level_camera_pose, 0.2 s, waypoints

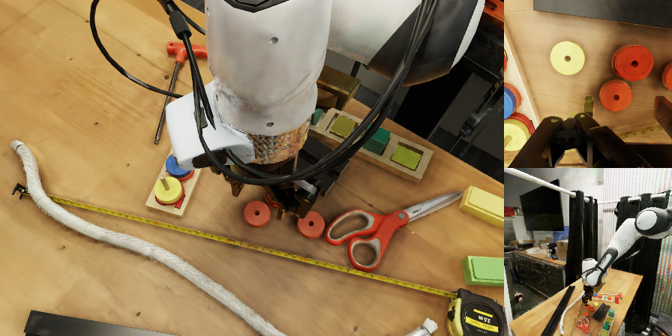R 11 507 218, 0 100 -1, 87 -1 -50, 57. Camera 555, 0 89 46, 100 0 0
R503627304500600499587499450057

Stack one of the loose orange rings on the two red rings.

R502628303500600500584500447057
